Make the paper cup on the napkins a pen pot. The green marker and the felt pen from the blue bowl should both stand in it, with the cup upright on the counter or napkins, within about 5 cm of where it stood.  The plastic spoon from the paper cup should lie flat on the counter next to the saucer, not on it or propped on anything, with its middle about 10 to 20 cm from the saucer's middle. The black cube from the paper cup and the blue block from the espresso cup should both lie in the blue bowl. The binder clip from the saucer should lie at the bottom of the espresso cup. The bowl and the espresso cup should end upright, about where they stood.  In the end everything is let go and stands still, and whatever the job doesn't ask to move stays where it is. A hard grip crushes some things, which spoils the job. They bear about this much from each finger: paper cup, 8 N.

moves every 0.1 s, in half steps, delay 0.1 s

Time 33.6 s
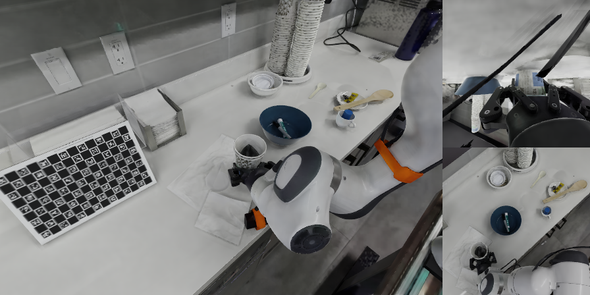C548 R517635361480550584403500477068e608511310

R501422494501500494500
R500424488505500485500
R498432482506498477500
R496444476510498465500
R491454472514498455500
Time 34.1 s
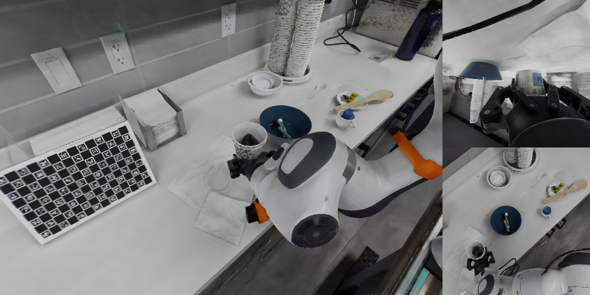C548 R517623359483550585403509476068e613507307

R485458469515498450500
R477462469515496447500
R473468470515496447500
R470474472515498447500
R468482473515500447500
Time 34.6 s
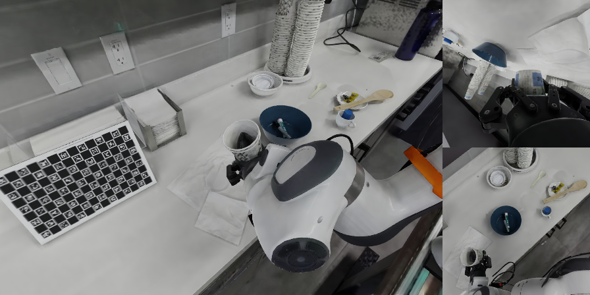C548 R517613353495545589412541475068e613507303

R466486474514500445500
R466496474514500445500
R467504476515500447500
R470512477515502447500
R470518477515502447500
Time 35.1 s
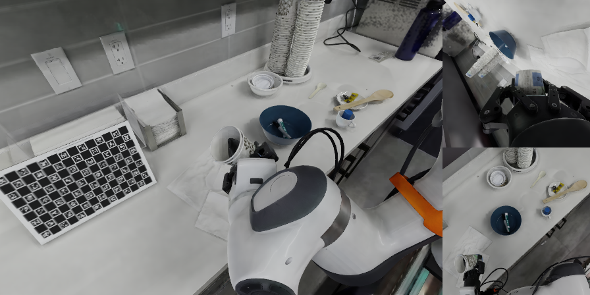C548 R515608347506534594435573478068e605513299

R470522477518502447500
R470522477516502449500
R473520484514502462500
R473516489515502464500
R474512493515502461500
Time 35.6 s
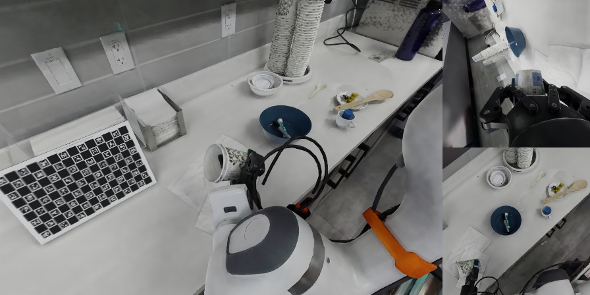C548 R513610341513523596460590484068e596521296

R474508498514502470500
R473510499516500466500
R472510501520500461500
R474510505520498454500
R474512505520498451500
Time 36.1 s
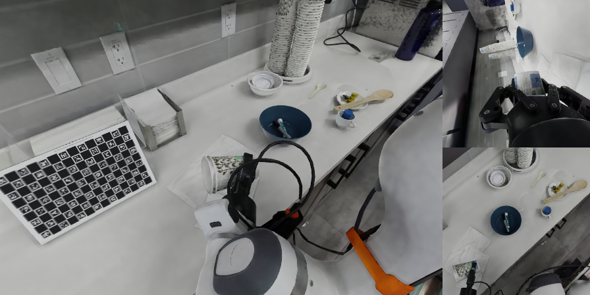C548 R513611340518512598484598490069e592527293

R476512507518496450500
R476510507515494450500
R476508507509492448500
R477506505505492449500
R478504507502490448500
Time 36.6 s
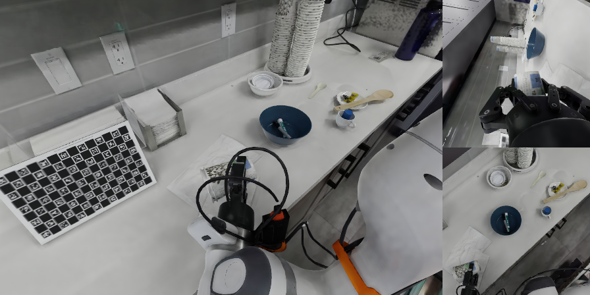C548 R512612340516503599519598494069e588532291

R480504506499490448500
R483504507500490452500
R484508505499488455500
R484508505500488467500
R484508505501490476500
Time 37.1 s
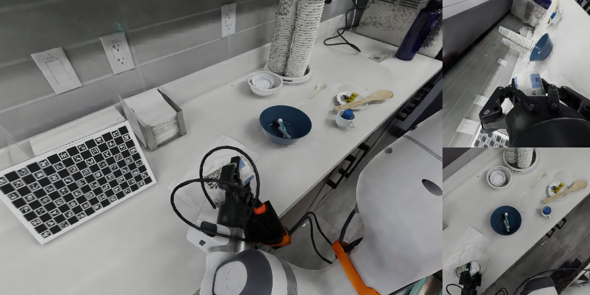C548 R512612340514501599546589492069e588532291

R484506505501490487500
R484506505501492494500
R484506505502492499500
R483504504501492502500
R482504505501492502500
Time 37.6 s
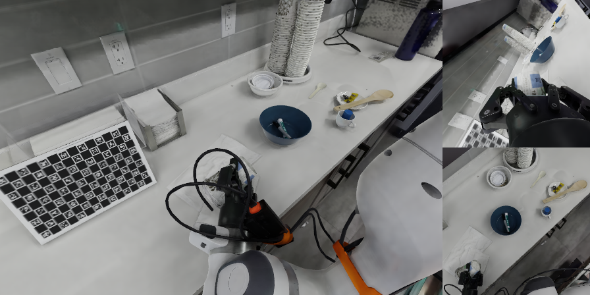C548 R512613340513500599553584493069e588532291

R486504504501494502500
R492504505
R496504505
R499504506
R501504504
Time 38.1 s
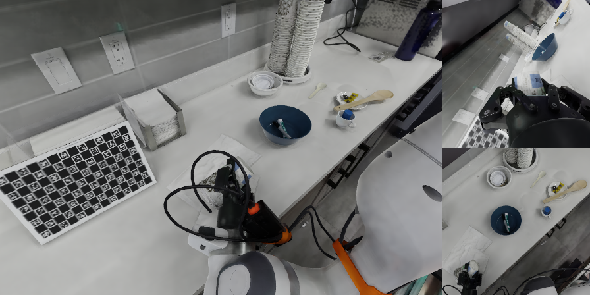C548 R510613340510500600553584495069e588532291

R501504504
R501504504
hold
hold
hold
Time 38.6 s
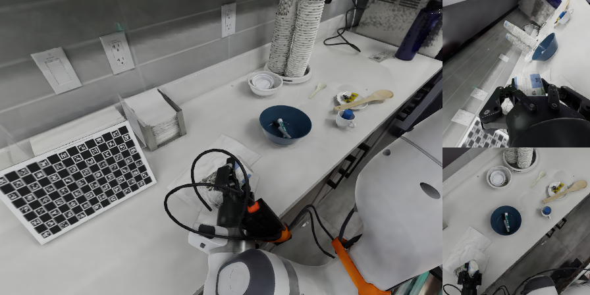C548 R510613341510500599553584495069e588532292

hold
hold
hold
hold
hold
hold
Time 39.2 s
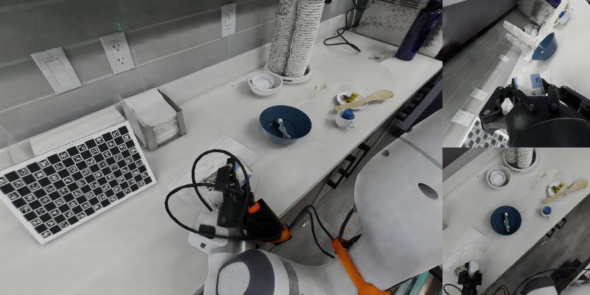C548 R510613341510500599553585495069e588532292

hold
hold
hold
hold
hold
hold
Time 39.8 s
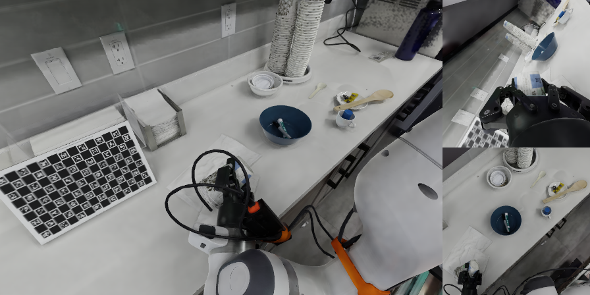C548 R510613341510500599553585495069e588532292

hold
hold
hold
hold
hold
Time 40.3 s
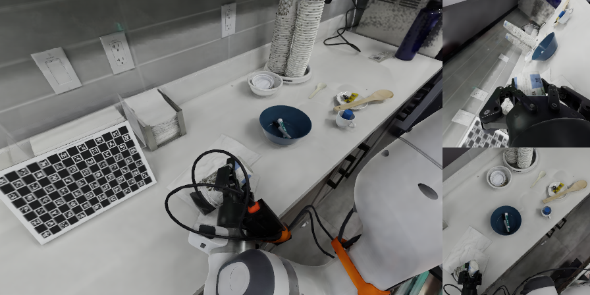C548 R510613341510500599553585495069e588532292

hold
hold
hold
R507496500501500504500
R511492502500502507500
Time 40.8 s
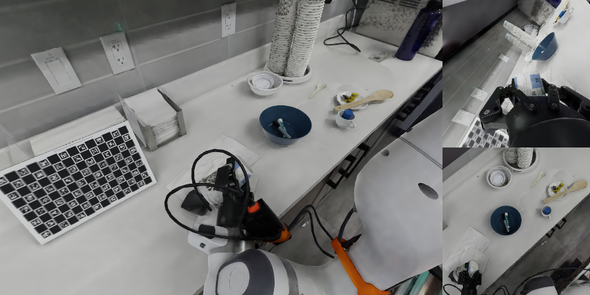C548 R510613341510500599553585495069e588532292

R526480507502504518500
R544468512503508527500
R555458519504510538500
R566454521501512545500
R562462521497514550500
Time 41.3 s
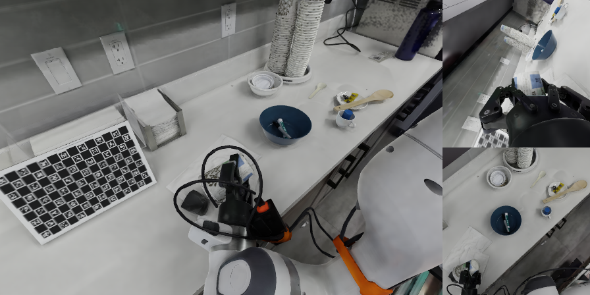C548 R512611342512499599539592496069e589531292

R555470521494512552500
R543482517490512554500
R534494516487510554500
R529502515487508554500
R528504513487508554500
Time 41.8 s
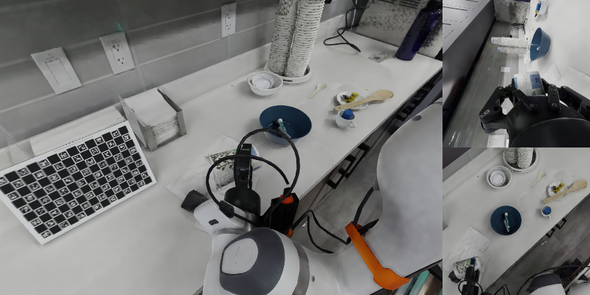C548 R515606345517506598502600494069e593525294

R527504511486508555500
R527504511485508553500
R527504511485508553500
R527504511485508553500
R526506514483508554500
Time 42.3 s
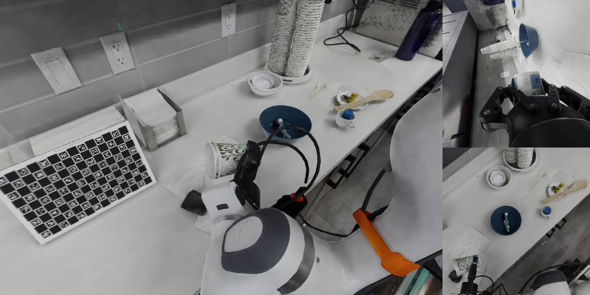C548 R515607347516516597468594489069e596521296

R527510516482508553500
R527514518480506554500
R528516520479506552500
R529516522479506552500
R530516521477506553500
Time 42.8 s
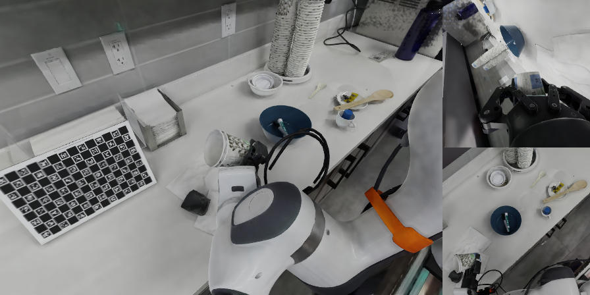C548 R514609350510529595438577483069e601516299

R529516519477506553500
R529516519479506552500
R528514520479504552500
R526514521482504553500
R524510525482502553500
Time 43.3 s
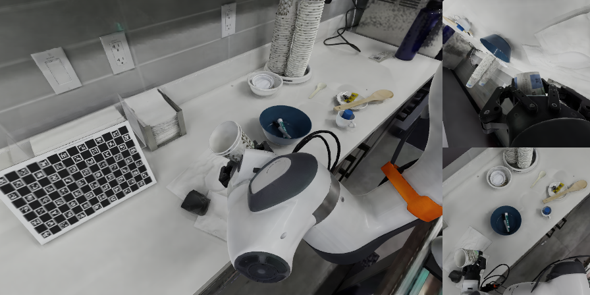C548 R514613353503541591417552479069e607511302

R524510525485502553500
R523512523484502551500
R521516522485502550500
R521530517485502546500
R522542515486500540500
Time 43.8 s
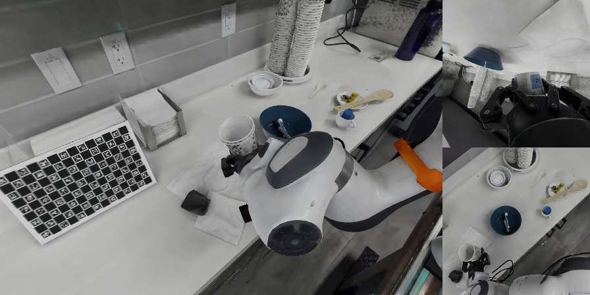C548 R514616358489548587405520477069e612507304

R522558507489500531500
R522566505491500523500
R517554501493500514500
R511554502496500508500
R507550503496500505500
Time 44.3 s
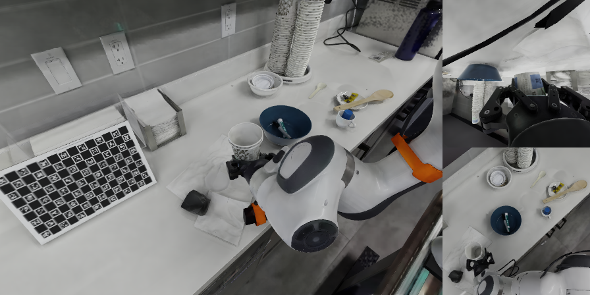C548 R516625359481549585403502477069e612508306

R506546506
R505538504
R503532505
R502526506
R499524506
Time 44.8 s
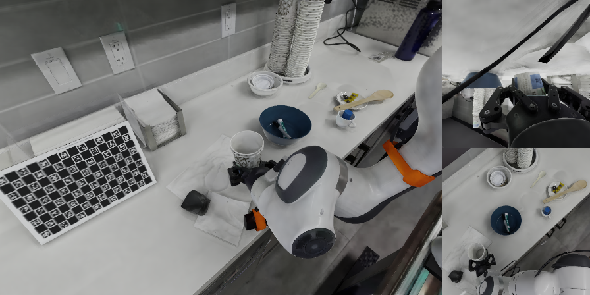C548 R517632358481549585403501477069e608510307

R497526507
R497524507
R497524507
R497522507
R497516507
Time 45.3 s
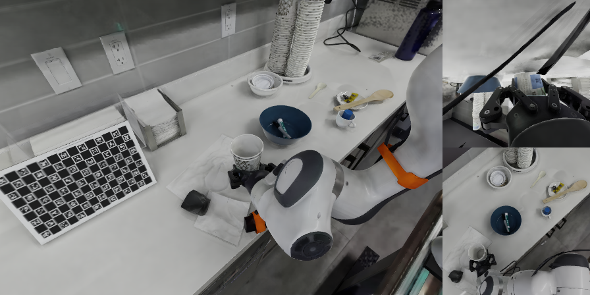C548 R517636358481549585403501477069e607512307

R497512507
R497508507498500501519
R499506506498500501519
R500504507498500501516
R500506507498500501506
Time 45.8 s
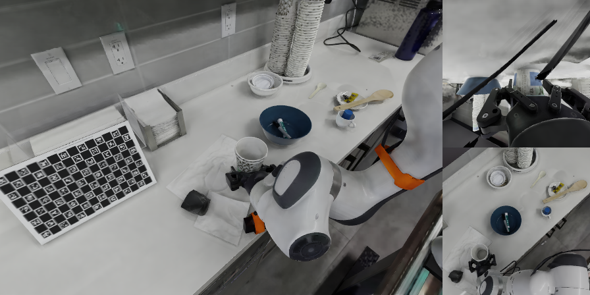C548 R517637358481549585403500477084e606512307

R501506504
R499504503
hold
hold
hold
